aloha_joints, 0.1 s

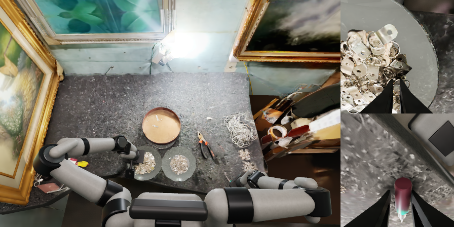R joints -69 77 -118 -105 -124 -16 1, 189 -319 8, 14 12 -98, -65 76 0, 25. L joints 45 138 45 -142 -25 -25 -40, 282 189 28, 0 0 -100, 6 100 0, 7. Camera -48 -11 1160, 48 3 -88, 5 -100 0
[0.783, 2.414, 0.781, -2.477, -0.439, -0.428, -0.696, 0.08, -1.199, 1.345, -2.065, -1.831, -2.173, -0.278, 0.017, 0.27]

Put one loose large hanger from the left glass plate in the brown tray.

[0.783, 2.415, 0.782, -2.476, -0.444, -0.433, -0.693, 0.00, -1.197, 1.345, -2.065, -1.830, -2.171, -0.275, 0.017, 0.04]
